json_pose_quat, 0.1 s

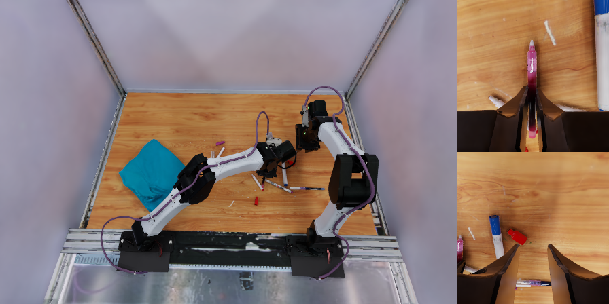R 367 -288 79, 37 6 -93, 2 -100 -5, 33. L 282 -140 19, 42 -9 -90, -22 -98 0, 9. Camera -178 -12 970, 51 3 -86, 3 -100 -1
{"right": {"position": [0.367, -0.288, 0.079], "rotation": [0.027, -0.982, -0.005, -0.186], "gripper": 0.033}, "left": {"position": [0.282, -0.140, 0.019], "rotation": [0.024, 0.969, -0.106, 0.221], "gripper": 0.009}}

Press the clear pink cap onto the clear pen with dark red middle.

{"left": {"gripper": 0.000}}
